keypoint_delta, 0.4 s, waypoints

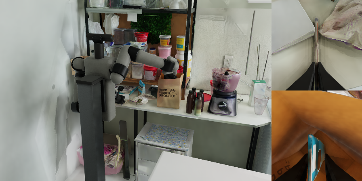R 244 646 1938, -33 83 45, 87 7 49, 26. L -101 819 1965, 48 58 66, 84 -9 -53, 5. Base. Camera 838, 0 34 94, 100 0 0

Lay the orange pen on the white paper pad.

R505447493496499499505501502 L484494474496500500506500495 B500500500
